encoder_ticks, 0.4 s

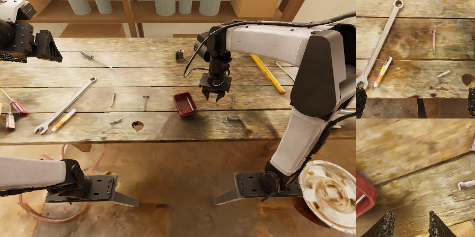R joints 29 109 88 -72 3 49, 304 -148 94, -1 -7 -100, -34 -94 8, 34. L joints 12 77 98 -85 6 11, 274 351 300, 45 -1 -89, 0 -100 1, 94. Camera -83 1 556, 54 -2 -84, -2 -100 1
2381,3286,3054,1230,2086,2600,34,2186,2928,3165,1086,2121,2168,94

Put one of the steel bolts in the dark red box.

2238,3132,2806,1336,2043,3092,35,2186,2928,3165,1086,2121,2168,94
